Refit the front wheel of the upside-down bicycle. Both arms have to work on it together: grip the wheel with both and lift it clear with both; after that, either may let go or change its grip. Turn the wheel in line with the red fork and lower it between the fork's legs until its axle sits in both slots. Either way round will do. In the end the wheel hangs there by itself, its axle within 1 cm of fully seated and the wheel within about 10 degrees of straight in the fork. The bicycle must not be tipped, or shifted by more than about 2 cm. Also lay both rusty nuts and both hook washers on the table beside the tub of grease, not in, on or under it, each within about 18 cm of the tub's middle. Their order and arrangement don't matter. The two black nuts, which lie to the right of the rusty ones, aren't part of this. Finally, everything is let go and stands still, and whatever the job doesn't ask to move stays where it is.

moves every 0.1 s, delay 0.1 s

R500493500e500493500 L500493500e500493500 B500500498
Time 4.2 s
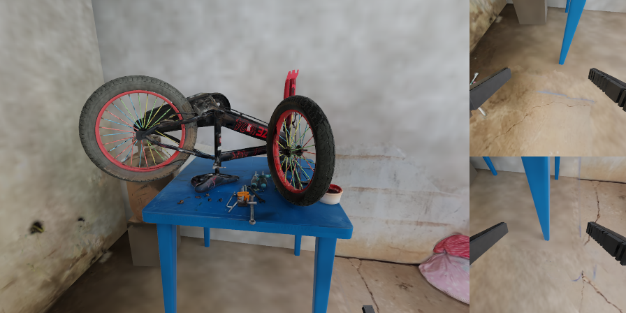C517 R596683388499567574600501500092e601642260 L398697371498567575600502501092e397645242 E500517

R502484501e500486500 L502483502e501486500
R501480501e500482500 L502479502e502482500
R500480501e501482500 L501480501e501482500
R501480501e501482500 L502479501e501482500
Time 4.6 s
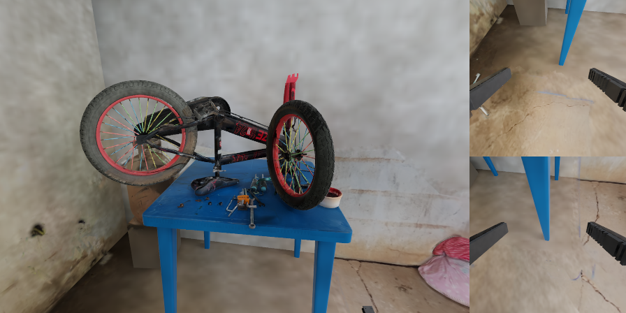C518 R597680387499568574600501501092e602640259 L399694369497567574600502502092e398642240 E500517

R501481501e500482500 L502480501e501482500
R501481501e500482500 L502480501e501482500
R501480501e500482500 L501480501e501482500
R501480501e500482500 L501480501e501482500
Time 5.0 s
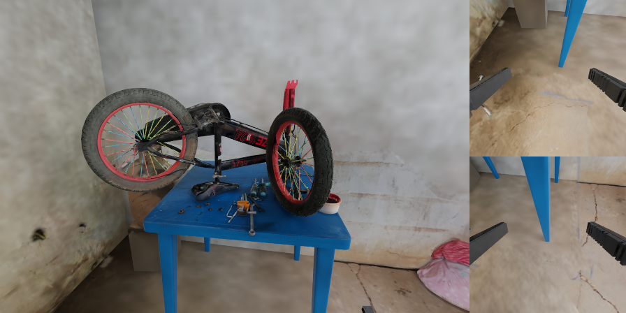C517 R600680390500568574600501500092e604640263 L402694375498567574600502501092e400642246 E500517

R501481501e500482500 L501480501e501482500
R501481501e501482500 L501480501e501483500
R501481500e501482500 L501480501e501483500
R501481500e500482500 L502480501e501482500
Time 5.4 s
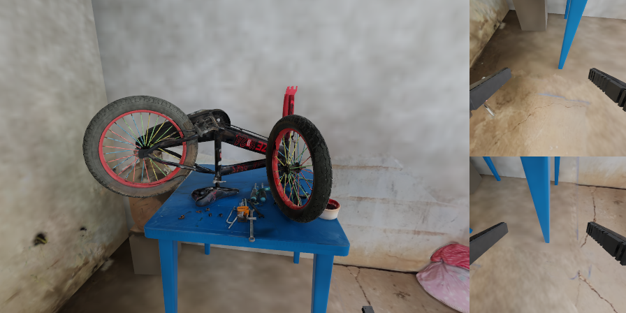C517 R598678381499568574600501500092e602638254 L400692366498567574600502501092e398640237 E500517

R501480501e500482500 L502480501e500482500
R501480501e500482500 L501480501e500482500
R501481501e500482500 L501480501e501482500
R501481501e500482500 L501480501e501482500
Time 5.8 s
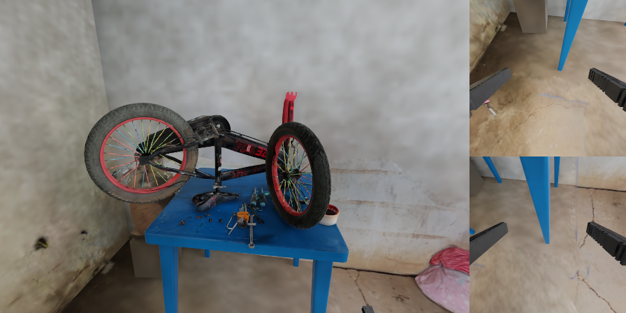C517 R596683385499568574600501501092e600642258 L398697368497567574600502502092e397645239 E500517

R501481501e500482500 L501480501e501483500
R501481501e501482500 L502480501e501483500
R501481501e501482500 L502480502e501482500
R501480501e500482500 L501480502e501482500
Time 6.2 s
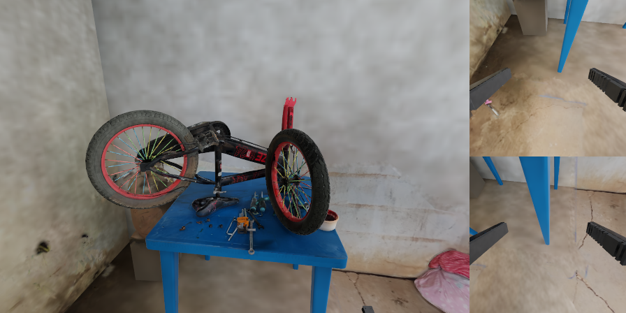C517 R598678386500568574600501499092e600638258 L399692372499567574600502500092e396640243 E500517

R501480500e500482500 L501480501e501482500
R501481501e500482500 L501480501e501482500
R501481501e500482500 L502480501e501482500
R501480501e500482500 L502480501e501483500
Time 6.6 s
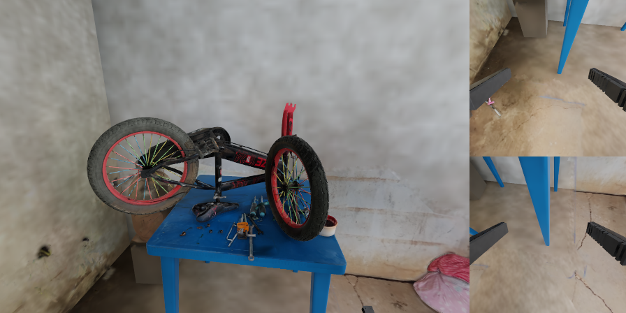C517 R596680382500567574600501500092e600640254 L398694367498567574600502501092e396642238 E500517

R501480501e501482500 L501480501e501483500
R501481501e501482500 L501480501e501482500
R501481501e500482500 L501480501e501482500
R501480501e500482500 L501480501e501482500
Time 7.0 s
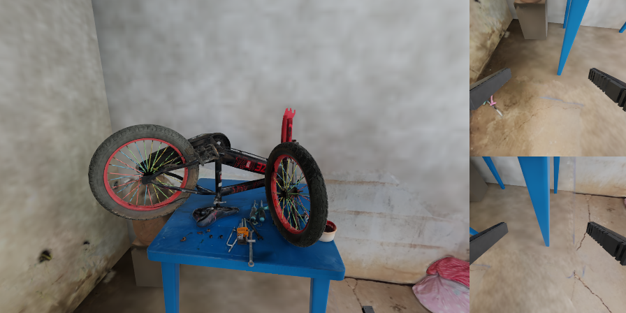C518 R595680381500568574600501500092e599640253 L397694365498567574600502501092e395643236 E500517

R501480500e500482500 L502480501e500482500
R500481500e500482500 L502480501e500482500
R500481501e500482500 L501480501e501482500
R501481501e500482500 L501480501e501483500
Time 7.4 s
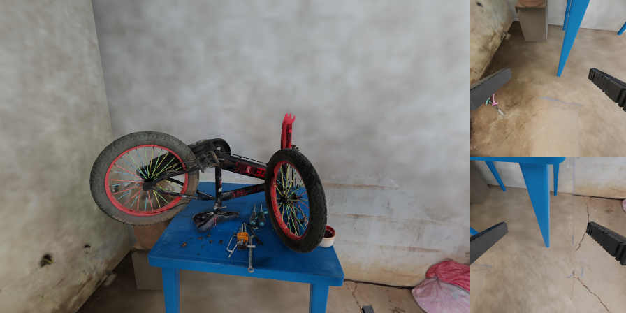C517 R599680386499567574600501500092e603640259 L401694370498567574600502501092e399642241 E500517

R501481501e500482500 L501480501e501483500
R501481501e501482500 L501480501e501482500
R501480501e501482500 L502480501e501482500
R501480501e500482500 L502480501e501482500
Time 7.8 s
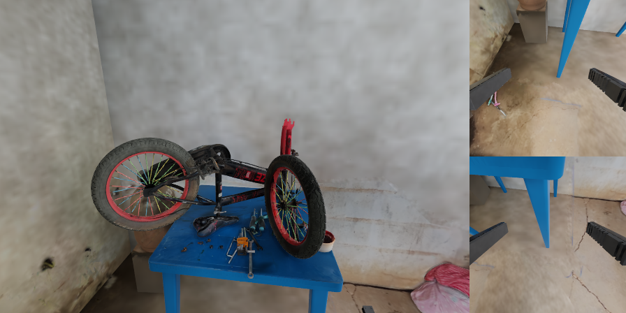C517 R598681385500567574600501500092e602641257 L400695369498567574600502501092e398643240 E500517

R501481501e500482500 L501480501e501482500
R501481501e500482500 L501480501e501482500
R501480501e500482500 L501480501e501483500
R501480500e500482500 L501480501e501483500
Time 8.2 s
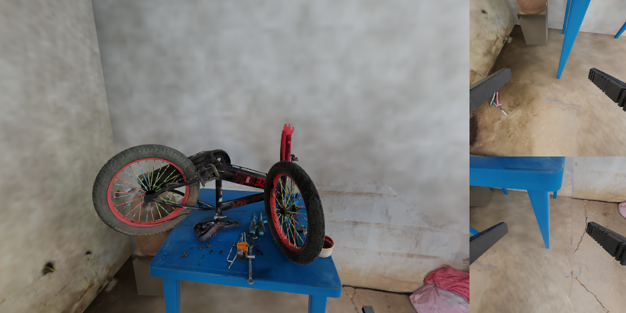C517 R597682382500567574600501499092e599642255 L398696369499567574600502500092e395644239 E500517

R501481501e501482500 L502480501e501482500
R501481501e501482500 L502480501e501482500
R501487501e500489500 L501487502e501489500
R501495501e500496500 L501495501e501496500
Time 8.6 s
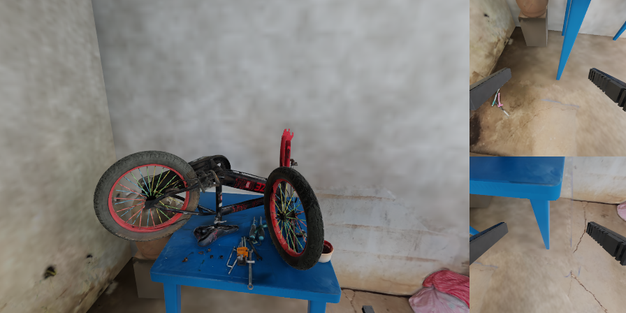C517 R602682389499567574600501501092e607642261 L404696372498567575600502502092e403644243 E500517

R501498500e500499500 L502498501e501499500
R501498500e500499500 L502497501e501499500
R501498501e500499500 L501497501e501499500
R501498501 L501498501
L501498501
L501498501
hold
R501496498502499499500 L503497497501501500500
R502493495503497498500 L507496495502501499500
R505489489505494497500 L514493491503502499500
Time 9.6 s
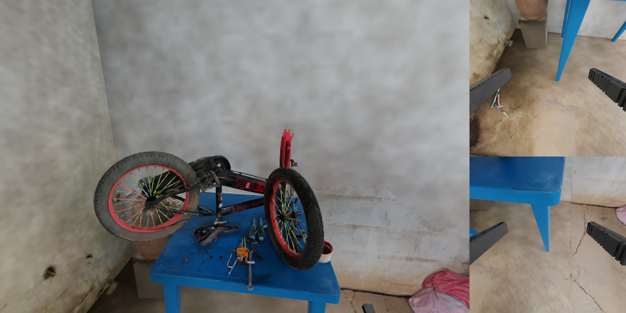C517 R595675385499565576600500501092e600637255 L398690369499566576600501500092e395639239 E500517

R507484485508491496500 L520491486505503498500
R510479480510489494500 L524489482506504497500
R511475476512488492500 L528488479507504498500
R511473473512488492500 L529488478507504498500
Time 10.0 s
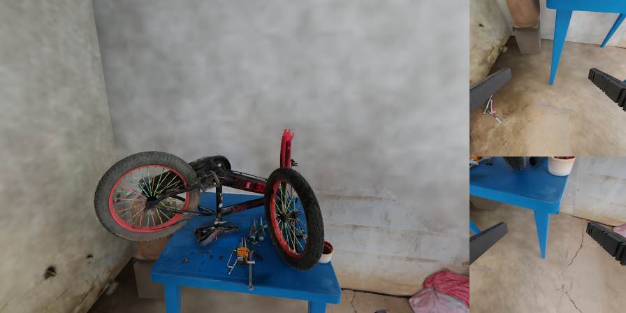C517 R599667378492555583599491515092e611636243 L407685363505559581600499495092e398639229 E500517

R512474471511488492500 L529487479507505497500
R511471471511488491500 L529488478507505497500
R511470470511489490500 L529487479507504497500
R511468468511490489500 L528487479507504497500
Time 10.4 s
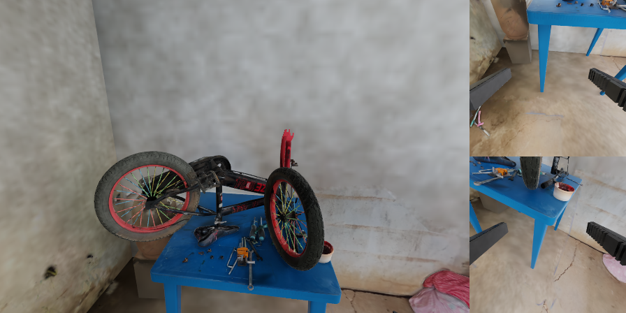C517 R603654366483541590592474529092e632626227 L420680354513549586599495488092e404637216 E500517

R510468467511490490500 L529486479507505497500
R511466467512490489500 L529487479507505498500
R510466466513491489500 L529487479507504498500
R509466465512491489500 L529487479507504497500
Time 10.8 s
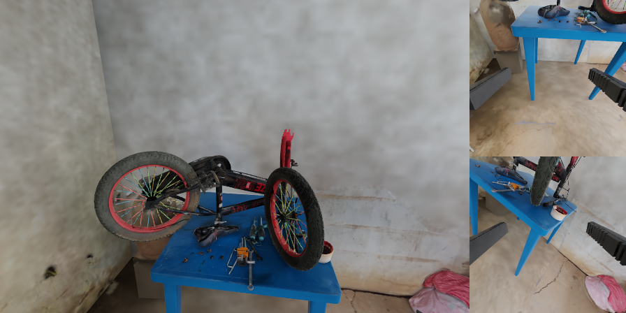C517 R607639352475526593581454535092e654602216 L433674345521539590598493480092e409632205 E500517

R509465465512491489500 L528487479507505497500
R508465466512491489500 L528487479507505497500
R506466467512491489500 L529487479507504497500
R504468470512492489500 L529486479507504497500
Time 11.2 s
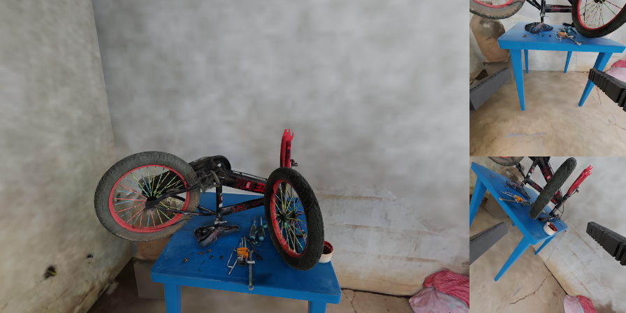C517 R611624337466513593567435534092e666571216 L445667336529527592596492472092e414627197 E500517

R503468472512493489500 L529486479507504497500
R501469478511492489500 L529486479507505498500
R499470485510491489500 L528486479507505498500
R496470494508489489500 L528486479508504497500
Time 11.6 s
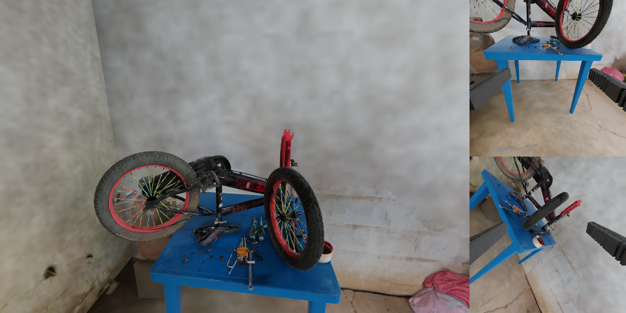C517 R611609326456503590551418528092e669548227 L458661327536515592593492465092e418623191 E500517

R495473501506487489500e491452544 L529486480508504497500
R492476509504486488500e487456540 L529486480507505497500
R490478514503485488500 L528485480507505497500
R488480519503484489500 L528486479507504497500
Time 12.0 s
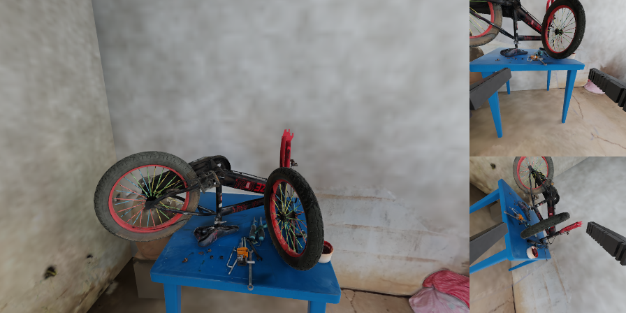C517 R609599327440505580531409529092e665530244 L471656318543503590590492457092e420620187 E500517

R486483522503483490500 L529486479507504497500
R483484524505483492500 L529486480507504497500
R482487526505483493500e490496531 L528485480508505497500
R480490526506483495500e490503535 L528485480508505498500
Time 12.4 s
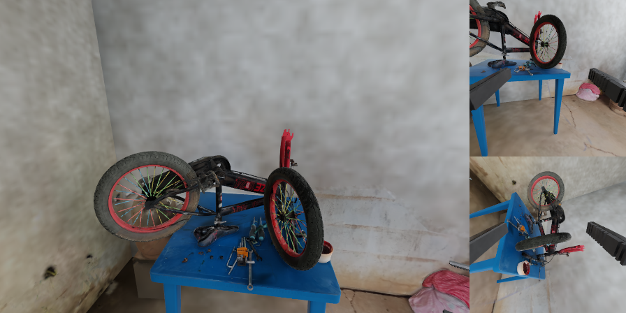C517 R603591338423510563511405528092e659521258 L484650309549491587587493451092e422618186 E500517

R479491525507483496500 L529486480507504498500
R477494524507483498500 L529486480507504497500
R476495524508483499500 L528485479507505497500
R475496522508483500500 L528485480507505497500
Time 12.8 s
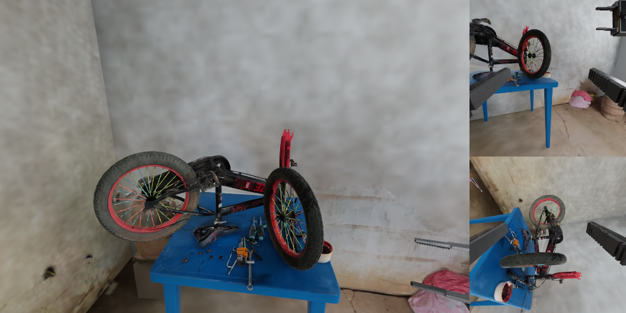C517 R594586349410508542500402518092e653525275 L496644300554480582583496444092e424618187 E500517

R474497521509483501500 L528486480508504497500
R476499517509486502500 L525487482507504497500
R479499515508489502500 L522488485505503498500
R485500510506492501500 L515492490504502499500
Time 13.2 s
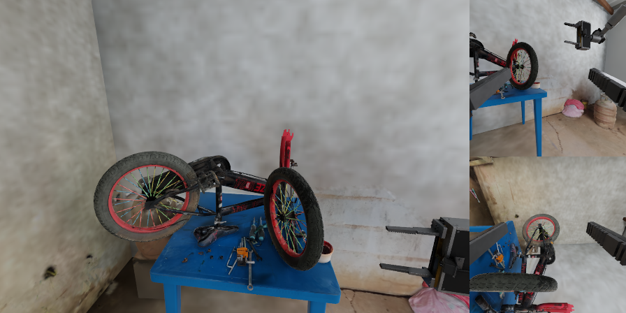C517 R583585358402502521499400504092e645534293 L508639291558470575579499438092e426620189 E500517

R490500506504495501500 L509495494503502499500
R496499502 L504497498
hold
hold
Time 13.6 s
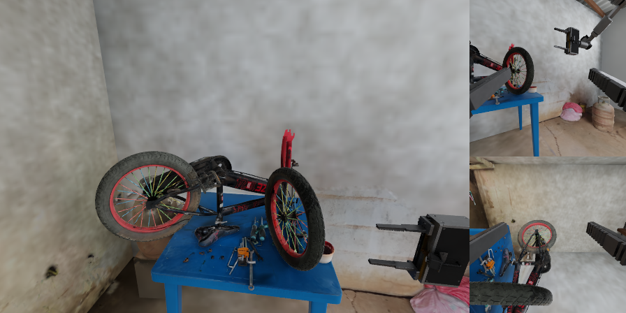C517 R580585360401500515499400499092e641539298 L511637289560466573577500437092e427620190 E500517

hold
B504497501
B508494503
B512491504
B514489504
B515488504
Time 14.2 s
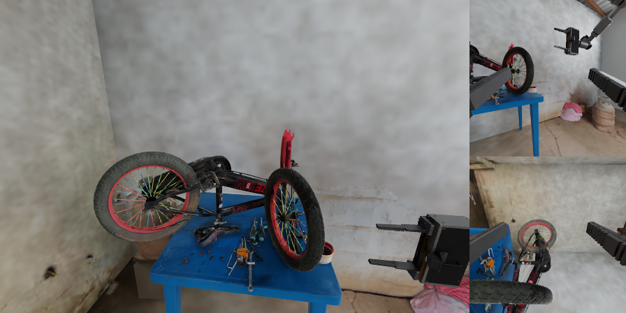C517 R583588360401500516499400499092e643542298 L513640290560466572577500436092e428623192 E500517

B515488504
B515489504
B515489505
B515489505
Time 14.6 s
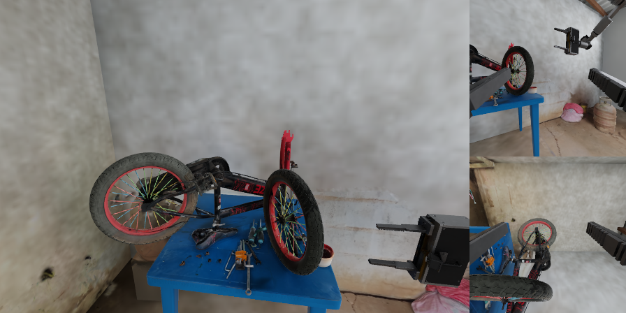C517 R583589362401500515499400499092e644543300 L514641291560466573577500437092e430624192 E500517

B514488505
B515488505
B515488504
B515489504
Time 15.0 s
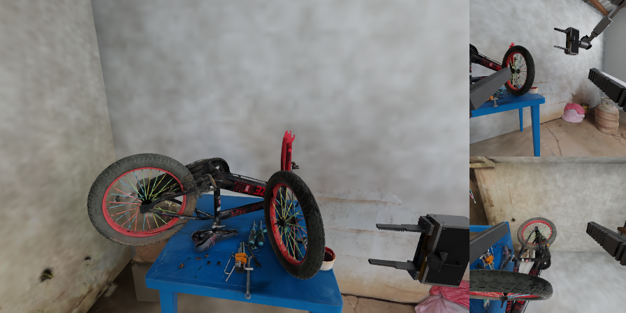C517 R582588360401500515499400499092e644543298 L514640289560466573577500437092e429623190 E500517

B515489505
B514489505
B514488505
B515488505
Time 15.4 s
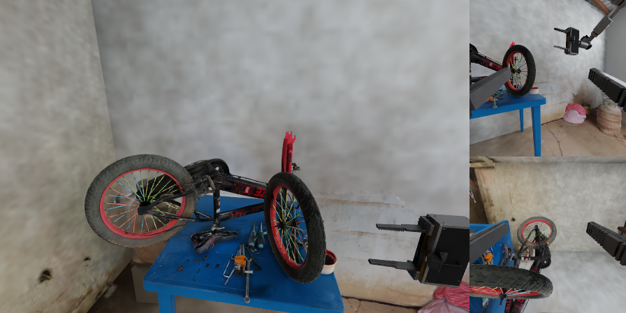C517 R583588361401500515499400499092e645543299 L515640289559466573578500437092e431623191 E500517

B515488504
B515488504
B515489505
B515489505
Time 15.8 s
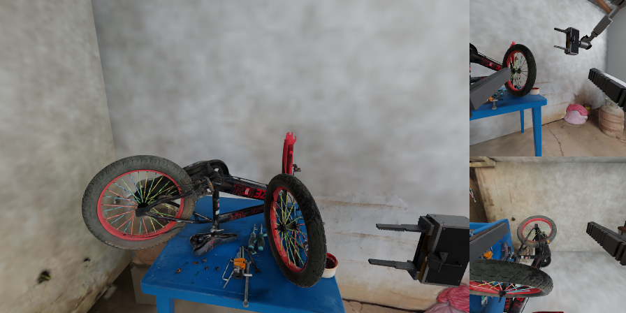C517 R582589361401500514499400499092e644543299 L514641289559466573578500437092e430624190 E500517

B515489505
B515488505
B514488505
B514488505
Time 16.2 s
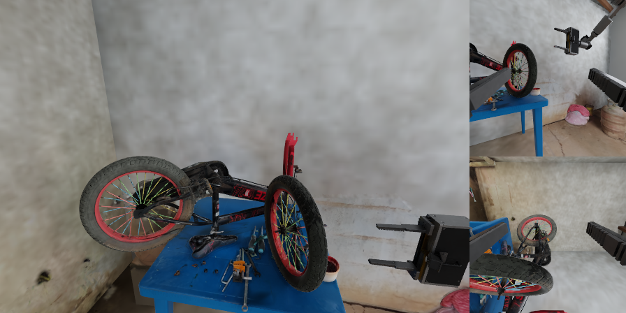C517 R579590365401500514499400499092e641545303 L511642292559466574578500437092e428626193 E500517

B514488504
B515489504
B515489505
B515489505
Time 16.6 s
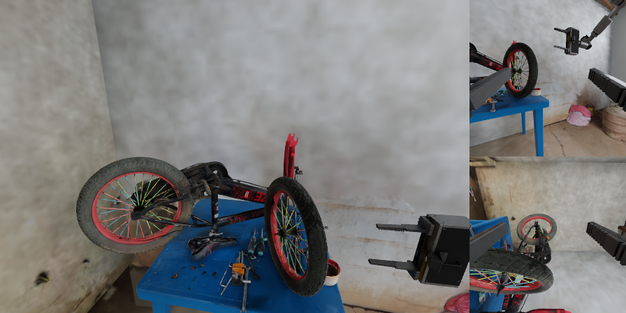C517 R579587360401500515499400499092e640542299 L510639289560466573577500437092e426623190 E500517

B515488505
B515488505
B515488505
B515488504
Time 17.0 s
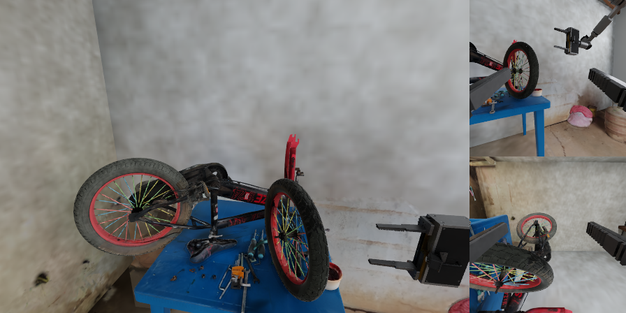C518 R587591365401500515499400499092e649545303 L519643293559466573578500437092e435626194 E500517

B515489504
B514489505
B514489505
B514488505
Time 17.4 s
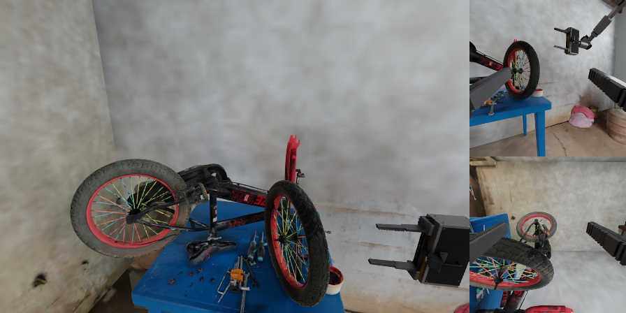C517 R583591361401500514499400499092e645545300 L515643289559466574578500437092e432626190 E500517

B515488505
B515488505
B515488505
B515488505
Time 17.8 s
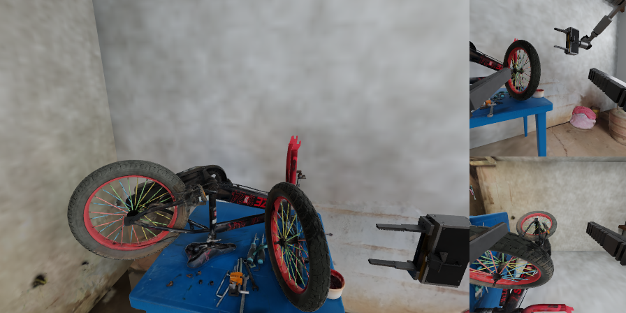C517 R581589363401500515499400499092e642543300 L512641291560466573577500437092e427624193 E500517

B515489504
B515489504
B515489504
B514488505
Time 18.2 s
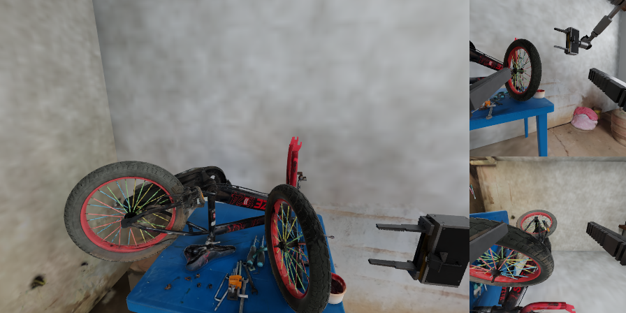C517 R583588361401500515499400499092e644542299 L514640290560466573577500436092e429623192 E500517

B514488505
B514488505
B515488505
B515488505
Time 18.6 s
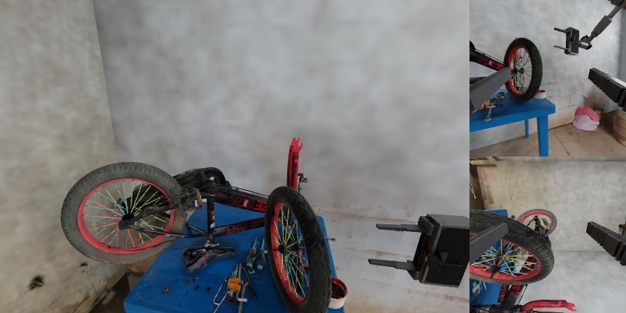C517 R582589362401500515499400499092e644544300 L514641290559466573578500437092e430624191 E500517

B515488505
B515489505
B515489504
B515489504
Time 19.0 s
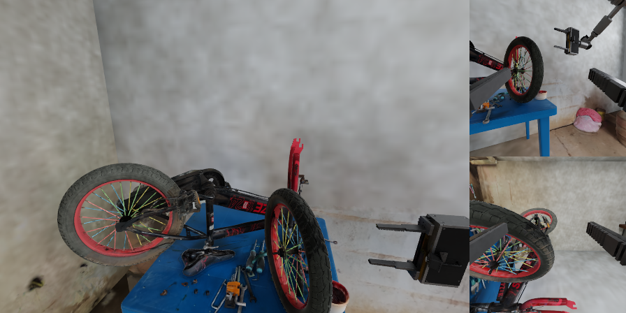C517 R583587363401500514499400499092e645542302 L515639291559466574578500437092e432622191 E500517

B514488505
B514488505
B514488505
B515488505
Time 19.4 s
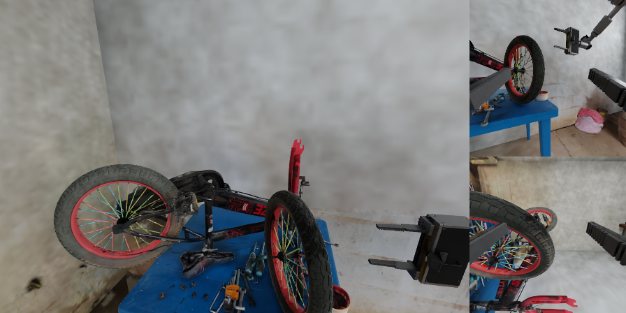C517 R581588360401500515499400499092e642543298 L512640288560466573577500437092e428624190 E500517

B515489504
B515489504
B515489505
B514488505
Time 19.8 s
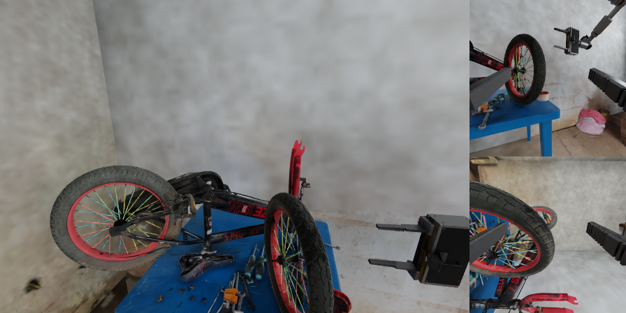C517 R582588361401500515499400499092e643542299 L513640289560466573577500437092e429623191 E500517

B515488505
B515488505
B515488505
B515488505
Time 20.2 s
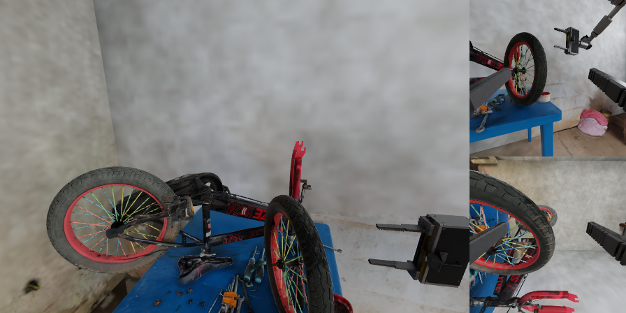C518 R583592359401500515499400499092e644547297 L514644287559466573578500437092e431628188 E500517

B514488504
B514488504
B514489505
B515489505
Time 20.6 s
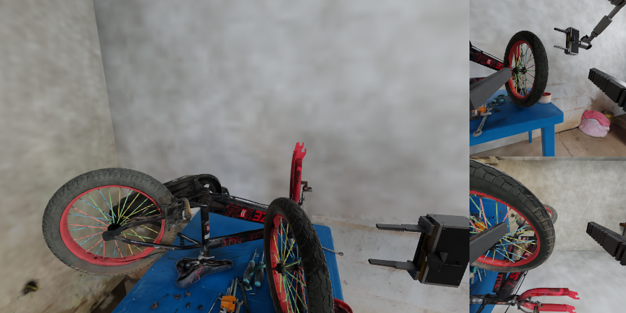C517 R582588361401500516499400499092e643542299 L513640290560466573577500436092e428623192 E500517

B515489505
B515488505
B515488505
B514488504
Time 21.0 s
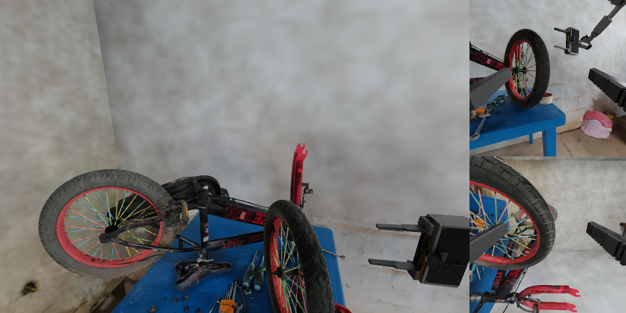C517 R583589364401500514499400499092e645544302 L515641291559466574578500438092e432624192 E500517

B514488504
B514488505
B515488505
B515488505
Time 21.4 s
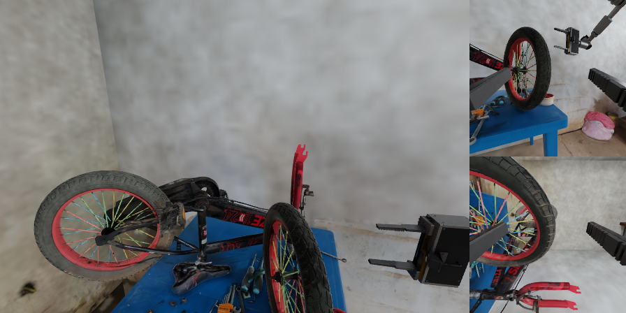C517 R582587361401500514499400499092e644542300 L514639289559466573578500437092e431623190 E500517

B515489505
B515489505
B515489505
B514488505
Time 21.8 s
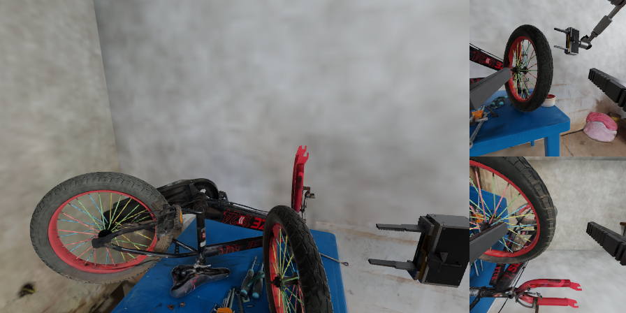C517 R582589359401500515499400499092e644544298 L514641288560466573577500437092e430624189 E500517

B514488504
B514488504
B515488505
B515488505
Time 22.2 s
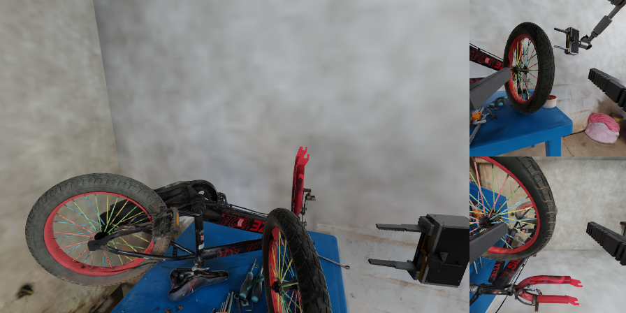C517 R584587366401500514499400499092e646541305 L516639294559466574578500437092e433622194 E500517

B515488505
B515488505
B514488504
B514489505
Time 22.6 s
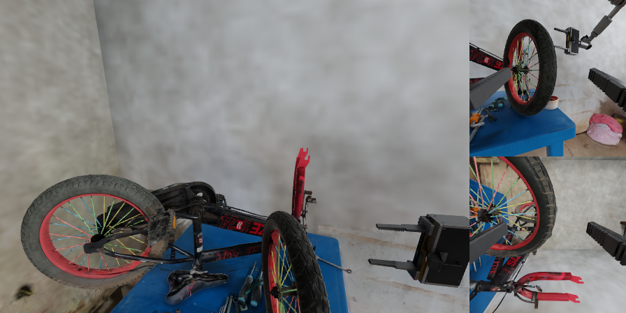C517 R583589362401500514499400499092e645543300 L515641290559466573578500437092e431624191 E500517

B514489505
B515489505
B515488505
B515488504
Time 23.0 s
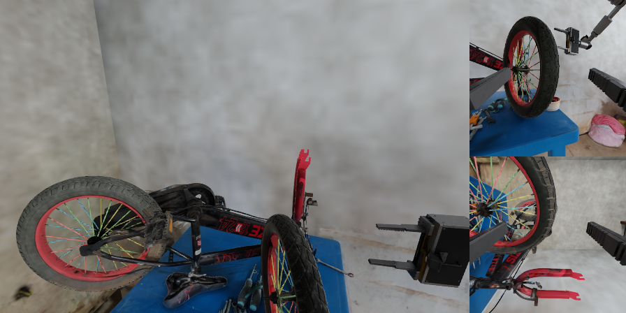C518 R579588364401500515499400499092e641542303 L511640293560466573577500437092e426623194 E500517

B515488504
B514488505
B514488505
B514488505
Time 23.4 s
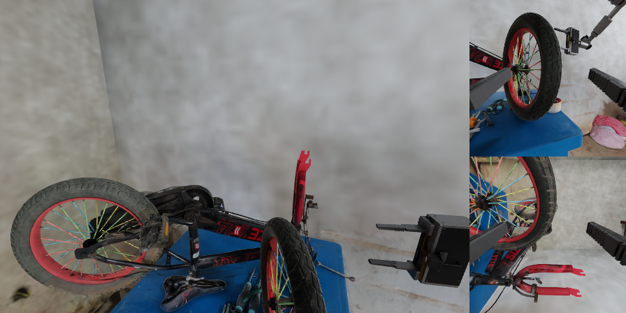C517 R580592364401500514499400499092e642547302 L512644292559466573578500437092e429627193 E500517

B515488505
B515488505
B515488504
B515488504
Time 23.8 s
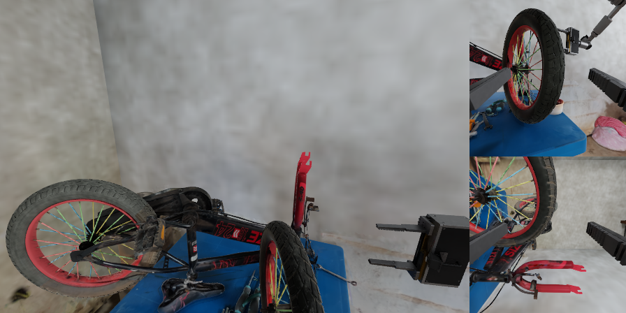C517 R582593361401500515499400499092e643548299 L514645289560466573577500437092e429629190 E500517

B514489505
B514489505
B514489505
B515488505
